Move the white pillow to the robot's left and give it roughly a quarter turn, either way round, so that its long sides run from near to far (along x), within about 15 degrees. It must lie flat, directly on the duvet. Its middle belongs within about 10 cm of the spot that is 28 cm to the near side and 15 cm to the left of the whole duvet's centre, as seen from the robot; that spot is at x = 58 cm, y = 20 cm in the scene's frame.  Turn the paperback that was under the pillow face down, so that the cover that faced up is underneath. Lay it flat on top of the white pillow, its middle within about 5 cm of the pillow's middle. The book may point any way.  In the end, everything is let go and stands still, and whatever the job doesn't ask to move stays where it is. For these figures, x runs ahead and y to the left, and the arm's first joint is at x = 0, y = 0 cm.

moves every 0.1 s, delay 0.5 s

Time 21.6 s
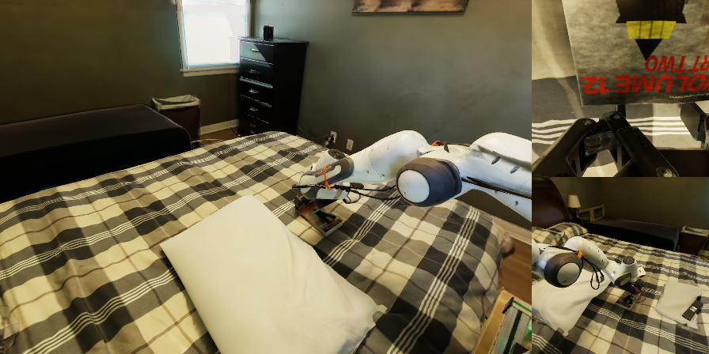C531 R548678492476592531421500439054e600564377

R536502452495483496500
R535502457497485498500
R539501459498486498500
R542500459499487499500
R539500463499489499500
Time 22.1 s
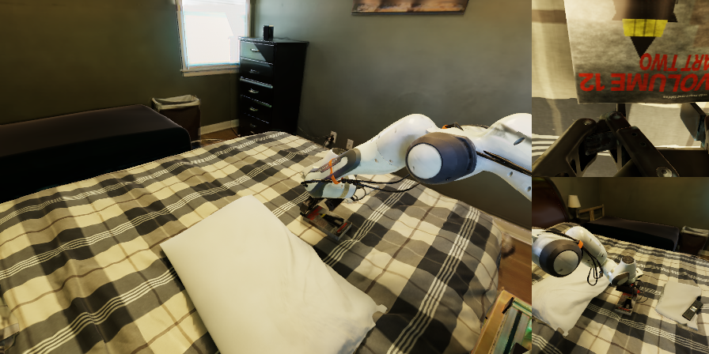C531 R553677479478595520435501424054e603552378

R541498465499490499500
R542497466499490499500
R539497471500491500500
R542497471500492500500
R545498472500492500500
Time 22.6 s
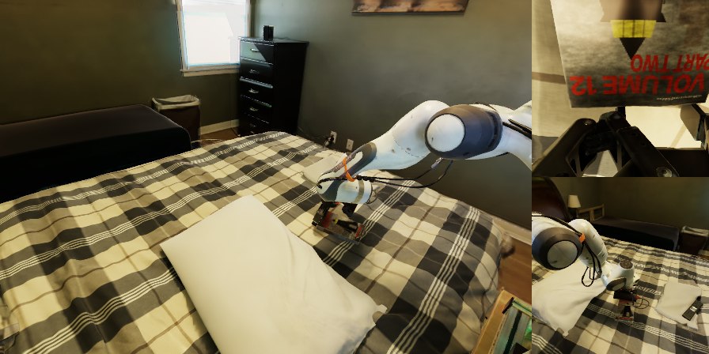C531 R565679465477596513449500414054e611539379

R541498476500493500500
R543497477501494500500
R545498477501494500500
R541498480501495500500
R543497481501495500500
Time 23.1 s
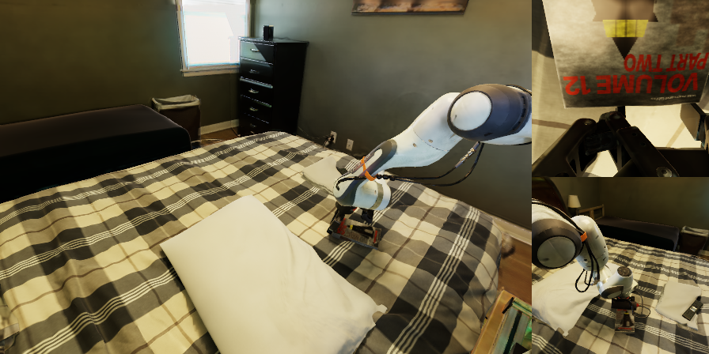C531 R578678454476597510458499409054e621531379

R544497481501496500500
R541497484501497500500
R543497484501497500500
R545498484501497501500
R541498487
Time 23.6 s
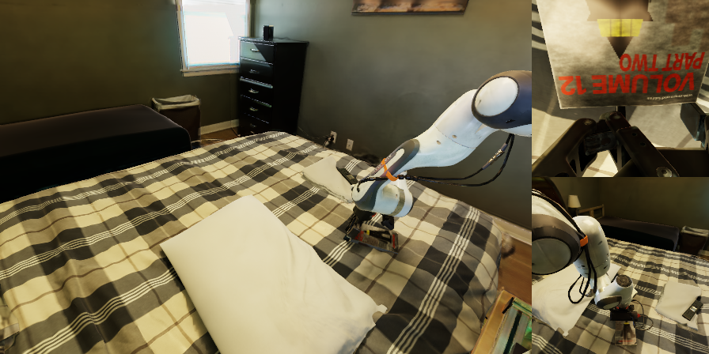C531 R592678446476597508463499407054e632526379

R544498487
R546497487
R541497489
R543497489
R544497489
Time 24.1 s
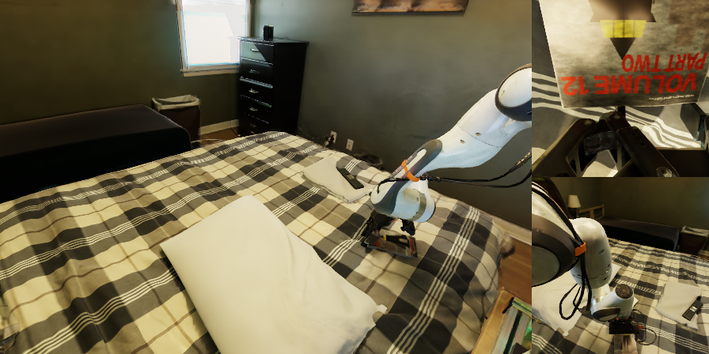C531 R607678439476597507466499406054e642523377

R541497491
R544497491502501500500
R546497491
R542497492
R540497493502501500500
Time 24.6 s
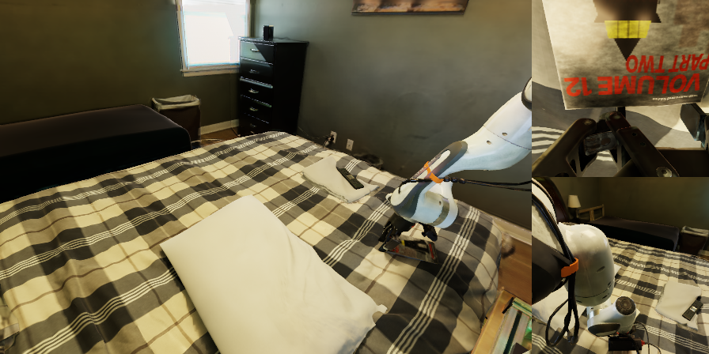C531 R622678433475597507466498406054e654521375

R535498495502502500500
R531498497
R525498499
R521498501502501500500
R519497502
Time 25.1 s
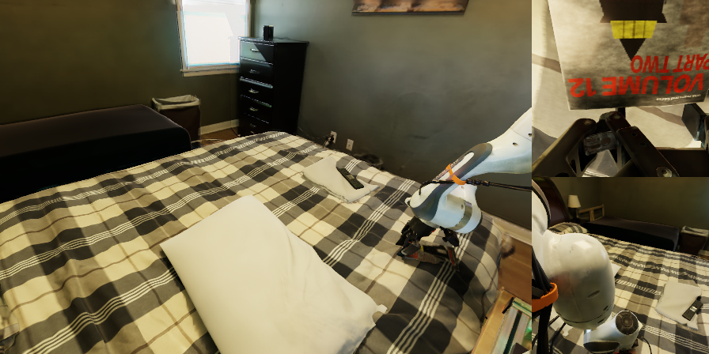C531 R636678427476597507465498406054e663520371

R517497503
R517497503
R517497503502501500500
R517497503
R516497503
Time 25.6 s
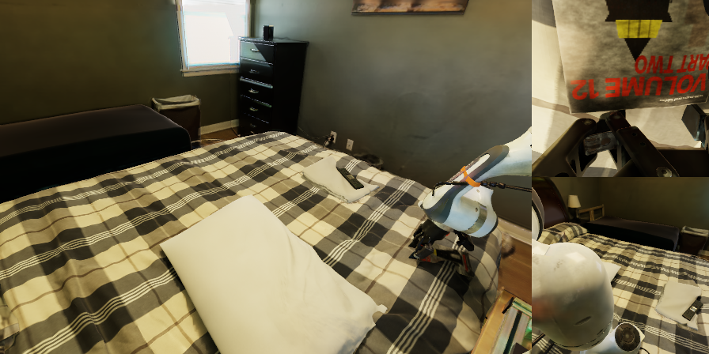C531 R644678425476597508462498407054e668519368

R513498504
R511498504
R509498505
R508498505
R507498506
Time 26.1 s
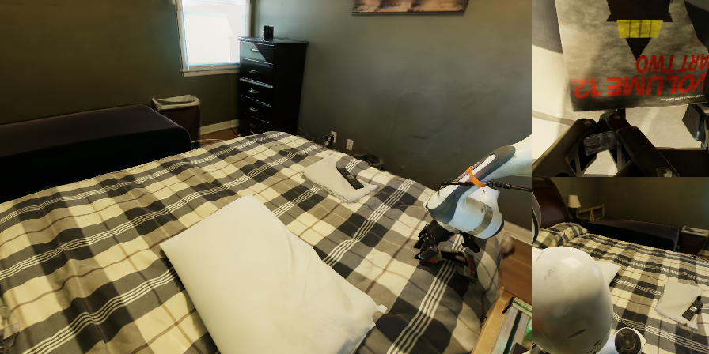C531 R648678424476597508461498408054e671519367

R507498506
R507498506
R506498505
R504499504
R501500504
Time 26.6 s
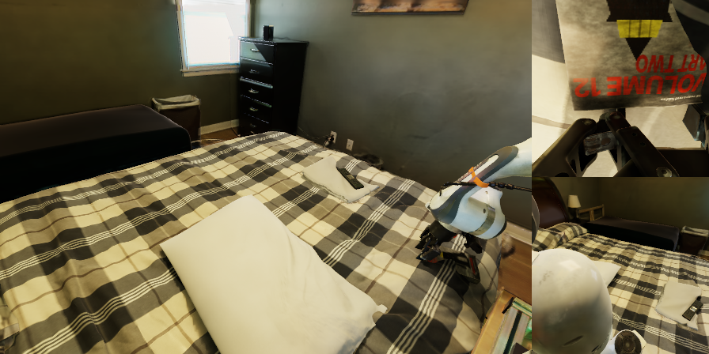C531 R649678423476597508461498408054e671519366

R500501503
R499501503
R498502502
R498502501
R498502500
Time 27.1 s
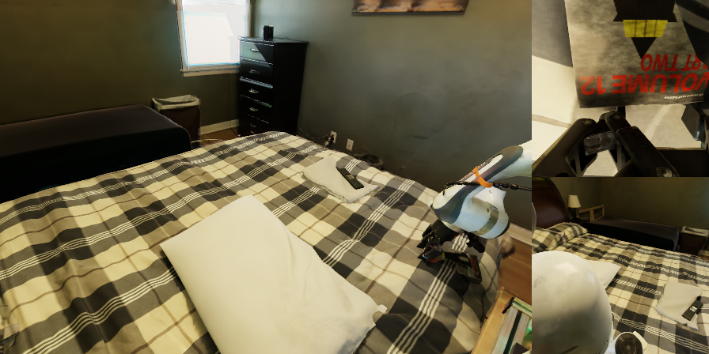C531 R651677424476597510461500408054e673519365

R498502500
R498502500
R498502500
R498502500
R498502500
R498502500
R499502500
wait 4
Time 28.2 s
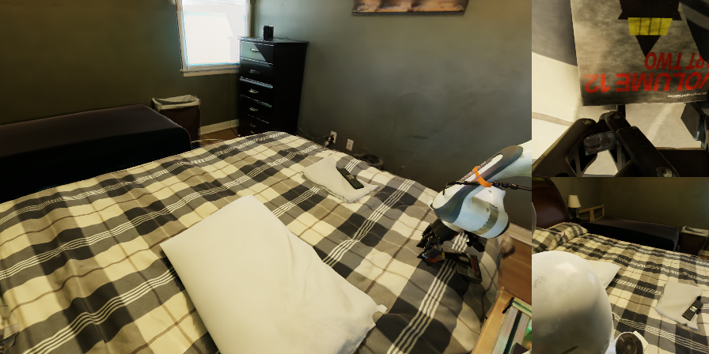C531 R651677425476597510462500408054e673519366

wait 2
R498486501
R496472502
R499461500498504503500
R504453495495507505500
R515452486492512510500
R525454479489516513500
R530460475488518515500
R530466474488519516500
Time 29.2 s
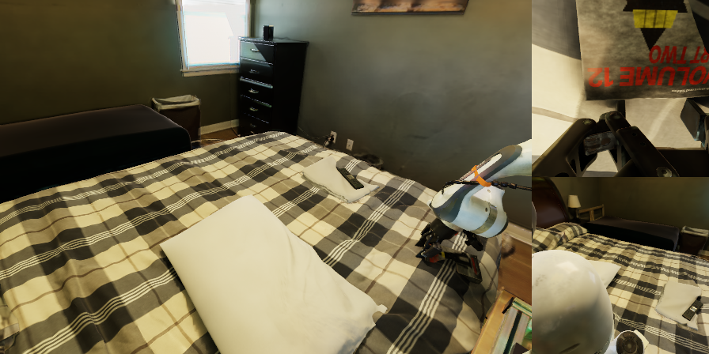C531 R650676426476596511461500408054e673518365

R526475477489519517500
R523481481489519517500
R522487485489518518500
R521492488489519518500
R521495491490519519500
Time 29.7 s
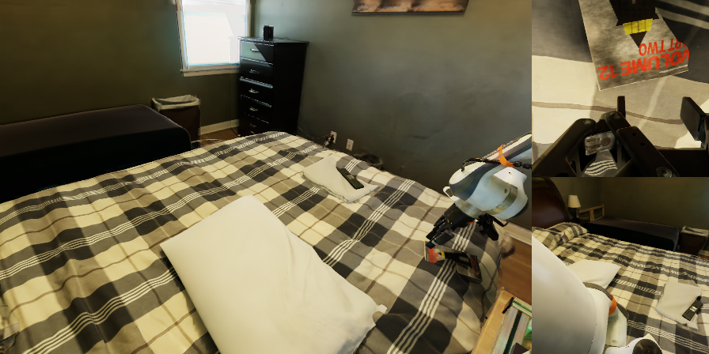C531 R657663425465593506448486416054e679510354

R522499492490520519500
R523501492490520519505
R525502492490520519505
R525502492490520519505
R525501493490520519500
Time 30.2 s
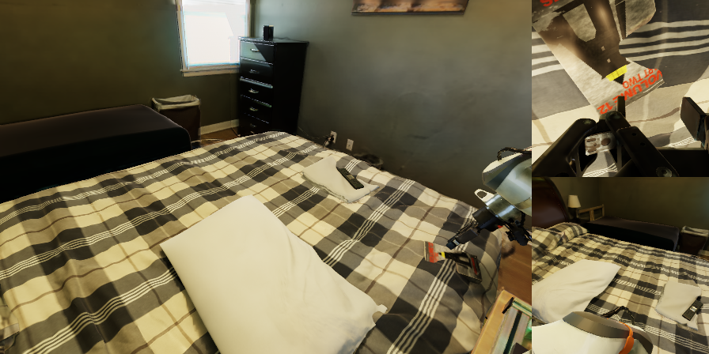C531 R669658417447585504434462436054e689510344

R526501493490520519500
R526500494490520519500
R526500494490520520500
R527499494491520520500
R527499495491520520500
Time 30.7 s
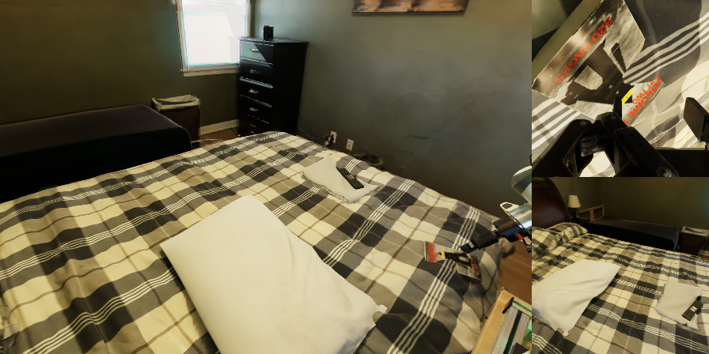C531 R679660412433573508431441460061e697517339

R528499495491521519500
R519498498494515515500
R518497499494514514500
R516496500495513513500
R516495500495512513500
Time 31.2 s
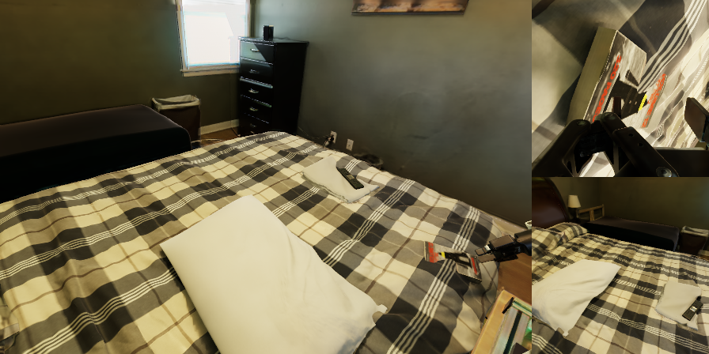C531 R688661408423561515437425483061e704525335

R512494500497509510500
R511494500497508509505
R510493501498508509505
R510493500498508509500
R510493500498508509500
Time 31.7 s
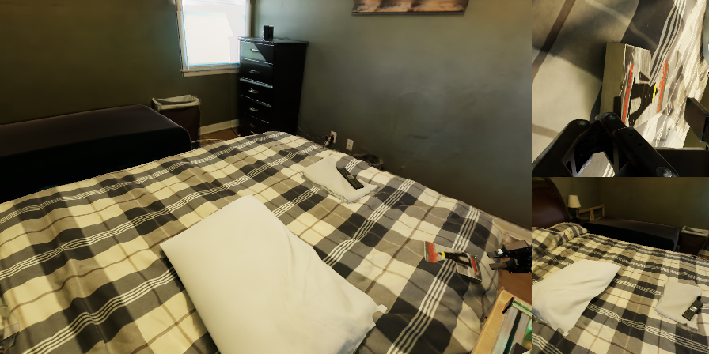C531 R697663405417550525449414503061e709532331

R511494499498508508500
R511494499498508508500
R508493500499507507500
R505492501500505506500
R503491502501503505500
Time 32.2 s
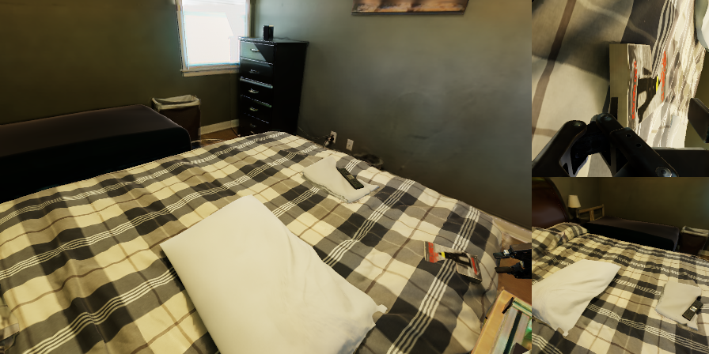C531 R700664404416546530455411511066e711536330

R502491502501502504500
R501491503501502504500
R501491502501502504500
R501493501501502503500
R501496500
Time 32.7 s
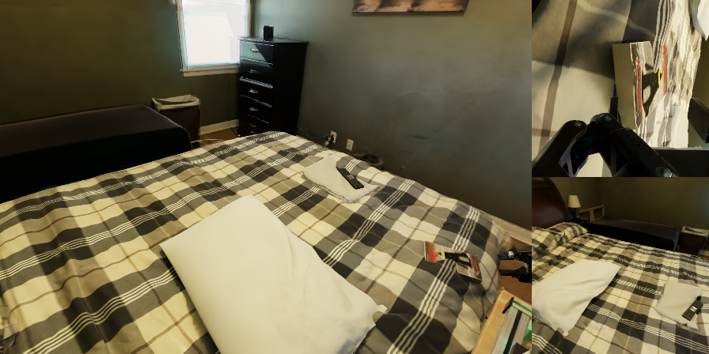C531 R703664403416544533460410516066e712538329

R501498500
hold
hold
hold
hold
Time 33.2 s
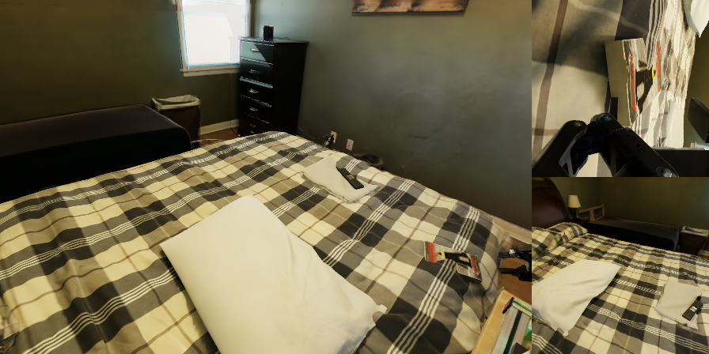C531 R703662404416541535463409516066e712538328

R496512502503500507500
R493524503506500514500
R492536505509500520500
R492546505511501523500
R489544508511501521500
R486538510510501517500
R482525514507501510500
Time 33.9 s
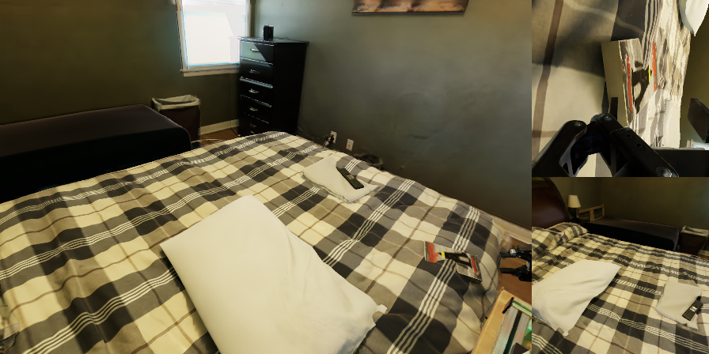C531 R702662404413536535468407515066e713544328

R482512517505501505500
R484502517504500502500
R490497512503499499500
R491497510502499498500e497493514
R490499508e497492514
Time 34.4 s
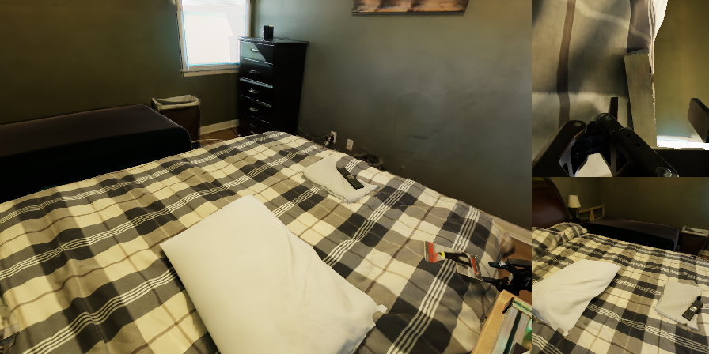C531 R695676405408509538493400507066e714567328

R489500506502498498500
R488501503501498497500
R488501501501498498500
R488501500
R487501500
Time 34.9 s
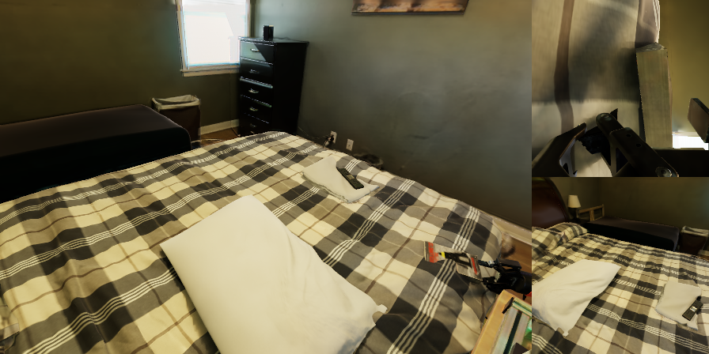C531 R691676410409504540498400504066e713573329

R490502499501499497460e498489511
R492502499501499497460e498489510
R494502498500498496460
R495501497500498496460
R496500497500498496460
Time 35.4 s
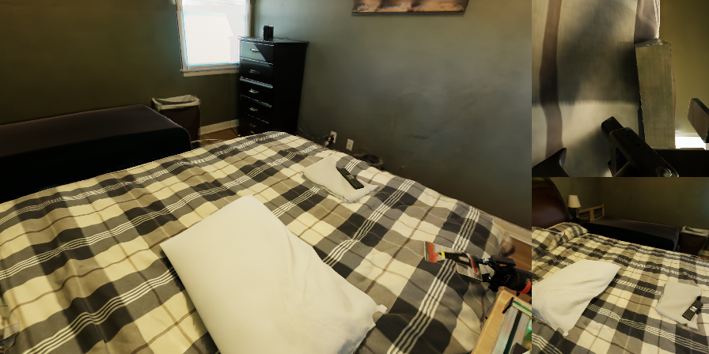C531 R688676411408502539499400503066e712573331

R497500496500498496467
R497502496499498496476
R496502497499499497476
R497503497499499497476
R497504497
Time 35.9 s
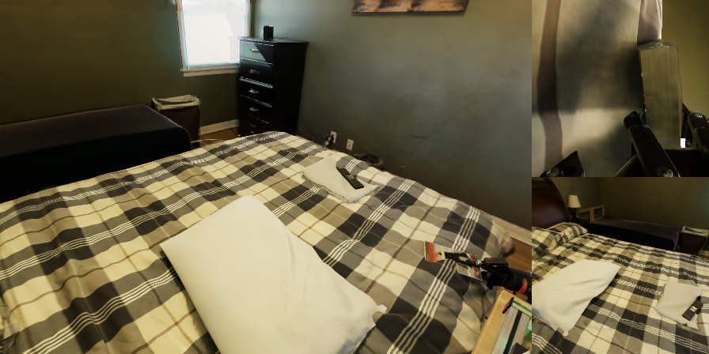C531 R686676412408501540499400502025e712573333

R497504497
R498505497
R498505498
R499504499
R499504500
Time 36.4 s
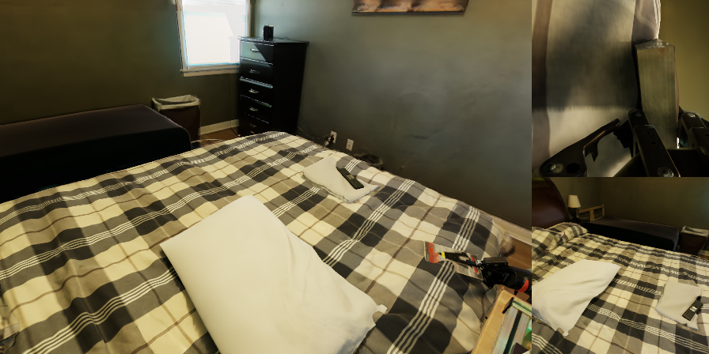C531 R686675412408504539497400503025e712570334

R500503500
R500503500
R500503500
R500503500
R500502500
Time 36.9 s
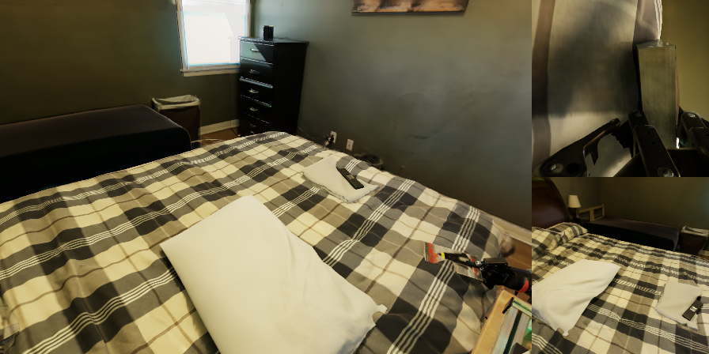C531 R686675411408505539496400503025e712568334

R500502500
R501485499
R502467499499499498490
R499451499497499497490
R496437499495499497490
R481432500489499499490
R466433502483499502490
R454440505479500505490
R448447506478500506490
R452455507479501506490
R454457507479502506490
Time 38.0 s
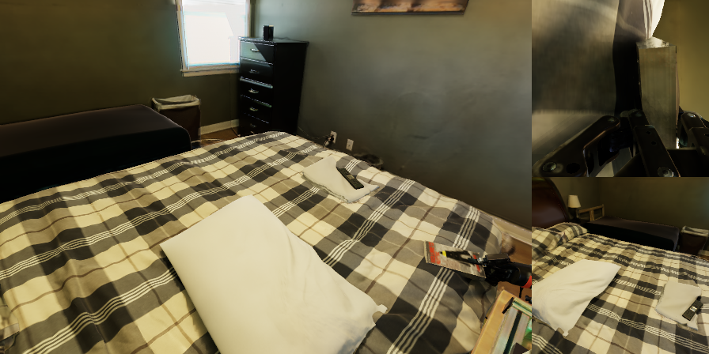C531 R685670410408512537490401506024e712560334

R457457508479502506490
R460458508480503506490
R459457509479503506490
R458457510479503506490
R459458510480502506490
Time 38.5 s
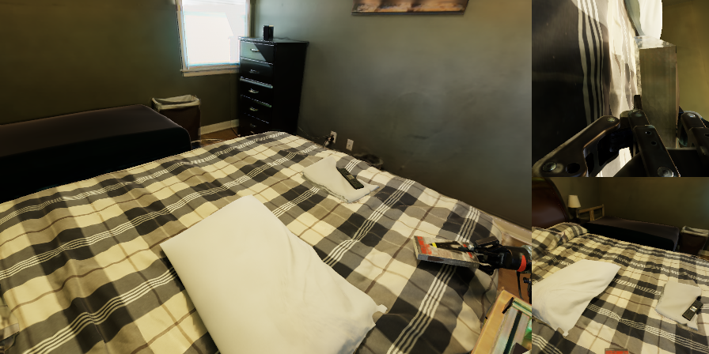C531 R670658410406520529488405528024e708539339

R458458510479502506490
R457458510478502506490
R459460510479502506490e473467508
R457460510478502505490e471467508
R456460510478502505490
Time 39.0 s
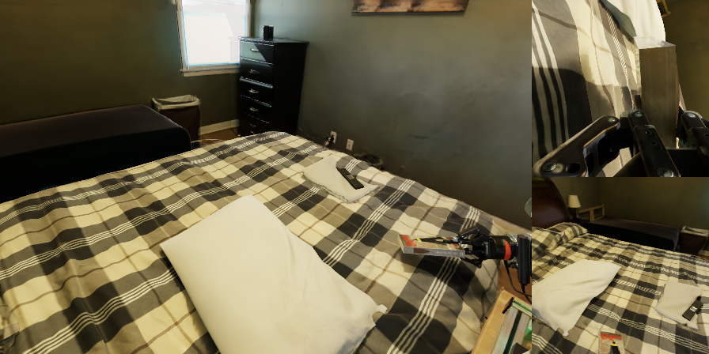C531 R653650410405524521490415551024e700527344

R459462509479503504490
R458462508478503504490
R456462508477503504490
R460464507479503504490
R458465507478503504490
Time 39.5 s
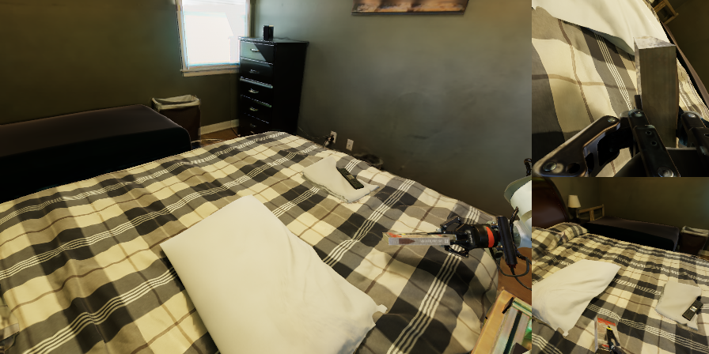C531 R638643411404526513490429570024e692519349

R456465507477503503490
R461467507479503503490
R458468506478503503490
R455467505476503502490
R461470506478504502490
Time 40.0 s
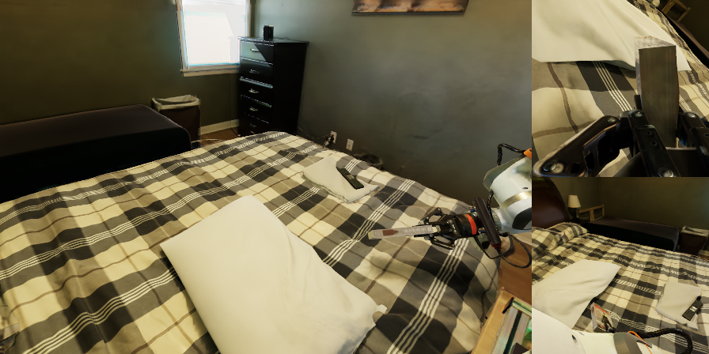C531 R623637411404528505489447584024e683512353

R458470505477503502490
R456469504476503501490
R462471504479504502490e477485499
R459471504478503501490
R456471503476503501490
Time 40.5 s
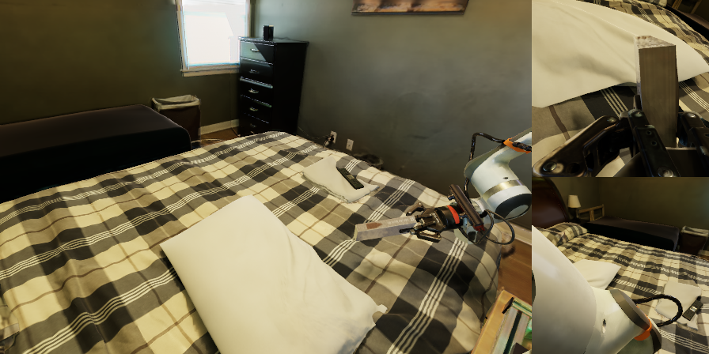C531 R610633411405530498488467594024e676508355

R463472504478503501490
R459472503477503501490
R456471503475504500490
R462473505479504501490
R458473504477504500490
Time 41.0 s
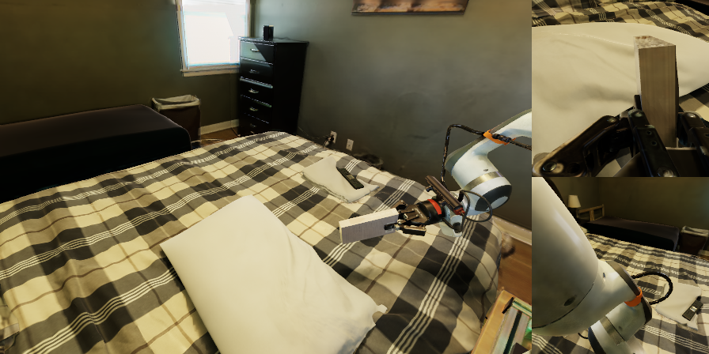C531 R595629409405531489487493599024e668505358

R455473503475504499490
R462474505479504500490
R458475505478503499490
R454475505476504499490
R462476507479504500490
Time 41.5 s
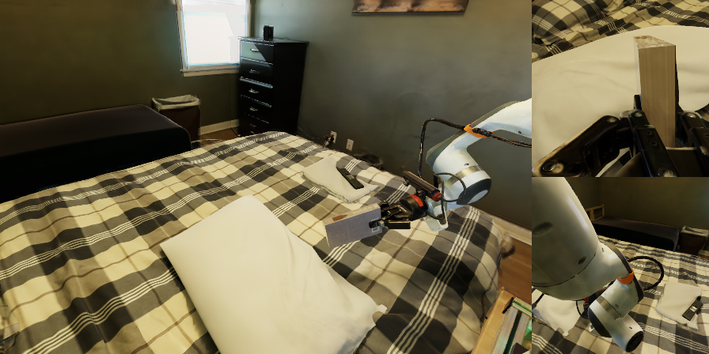C531 R582627407407531482486517598024e661504360

R457478506478504499490
R454479505475504498490
R461480507479504499490
R456482505477504498490
R452484504475504497490
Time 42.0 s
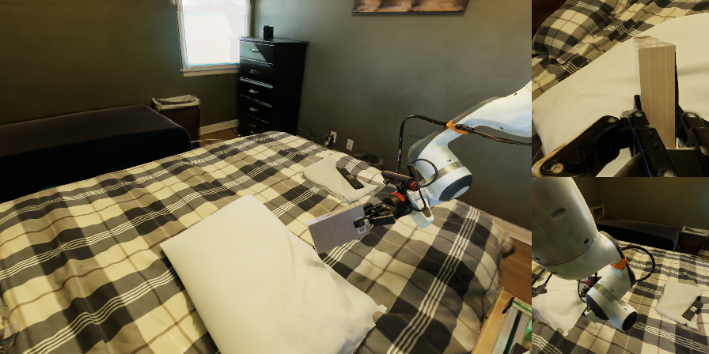C531 R569625404409532474489540591024e655504362

R460484506479504499490
R455486505477504498490
R452488504475505497490
R460487506479505499490
R455488504477504498490e483513513
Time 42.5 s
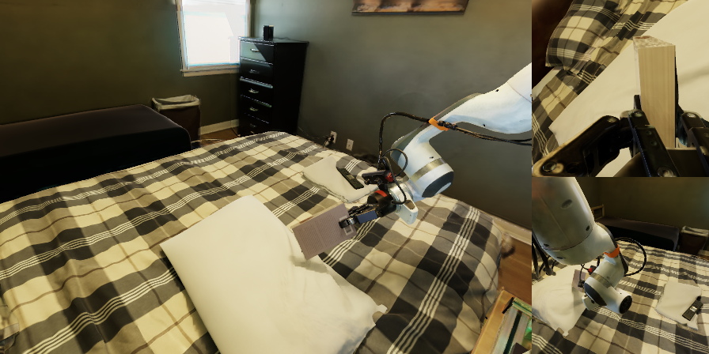C531 R557625401412534468494560580024e648504364

R451489502474504496490e480515514
R460488505478504497490
R456490504477504496490
R454491503475504495490
R462490505479505497490
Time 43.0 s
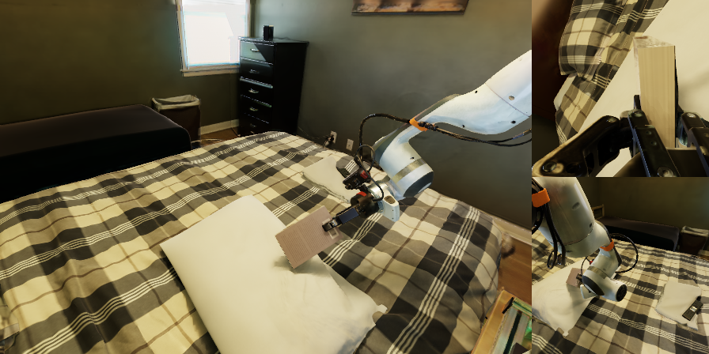C531 R546626397415535461500574567024e642506367

R458491503477504496490
R455492502475504495490
R462490505478504497490
R461492504479503497490
R464493504479503497490
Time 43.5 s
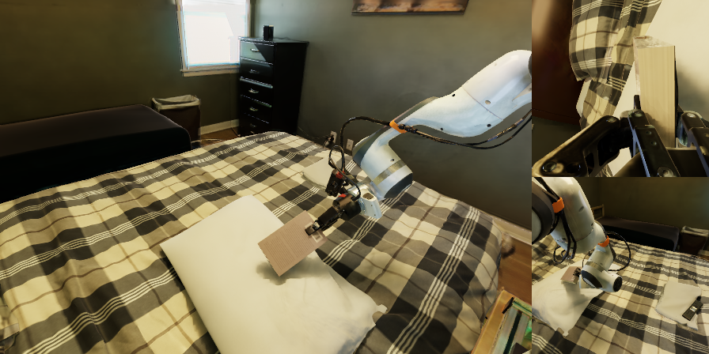C531 R532629393418535454510587548024e634511370

R466493505480503497490
R473491506483502499490
R480493508487502500490
R485495510490502502490
R488495511491502502490
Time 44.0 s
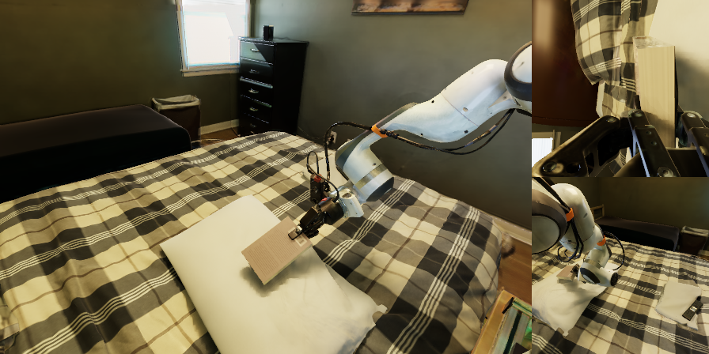C531 R521631390421533449519594530024e628516373

R489494510492502503490
R489494510492502503490
R488493509492502503490
R488493509492502503490
R488492509493502503490
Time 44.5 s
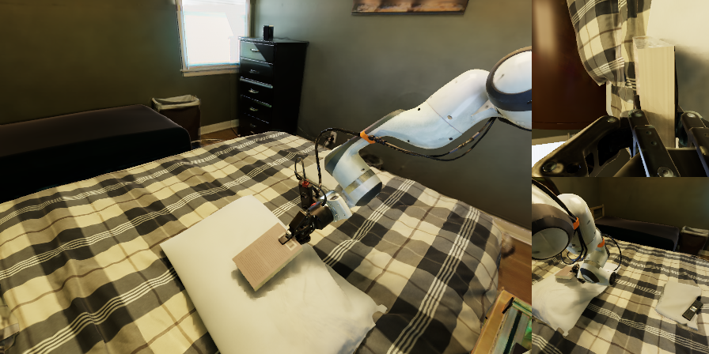C531 R517636389422532446523595522024e624521375

R488489509493502503490
R489487509493501502490
R489486509494501502490
R489486509494501502490
R490486508494501503490
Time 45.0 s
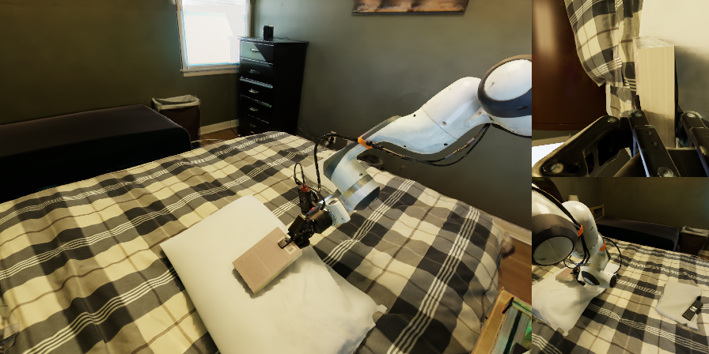C531 R517639389421531446523595520024e623524377

R492487507494501503490
R494488505495501503490
R497491502496501502490
R499494501
R500495499
